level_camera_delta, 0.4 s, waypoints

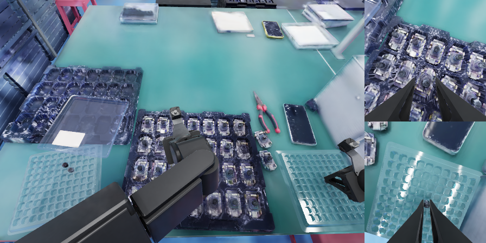R 441 491 137, -12 94 32, 94 0 35, 12. L 0 480 241, -19 82 55, 95 0 32, 42. Camera 518, 2 83 56, 100 -3 0

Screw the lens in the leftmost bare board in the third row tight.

R500500500500500500493 L501498501500500500485
